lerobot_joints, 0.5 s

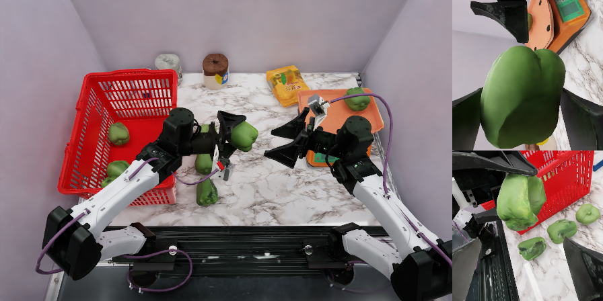R joints 15 57 41 17 -56 24, 235 -84 313, 32 95 1, 87 -29 -40, 103. L joints -36 68 53 -1 43 81, 261 7 303, 17 -96 -21, -36 14 -92, 87. Camera -159 45 959, 49 0 -87, 0 -100 0
{"right_j1.pos": 15.3, "right_j2.pos": 56.5, "right_j3.pos": 40.8, "right_j4.pos": 16.8, "right_j5.pos": -55.7, "right_j6.pos": 23.7, "right_grip.pos": 99, "left_j1.pos": -36.0, "left_j2.pos": 68.0, "left_j3.pos": 52.8, "left_j4.pos": -0.7, "left_j5.pos": 42.7, "left_j6.pos": 81.3, "left_grip.pos": 83}

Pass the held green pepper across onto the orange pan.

{"right_j1.pos": 16.6, "right_j2.pos": 57.9, "right_j3.pos": 41.1, "right_j4.pos": 20.1, "right_j5.pos": -54.3, "right_j6.pos": 24.0, "right_grip.pos": 100, "left_j1.pos": -36.1, "left_j2.pos": 67.9, "left_j3.pos": 52.8, "left_j4.pos": -1.2, "left_j5.pos": 42.2, "left_j6.pos": 81.1, "left_grip.pos": 44}
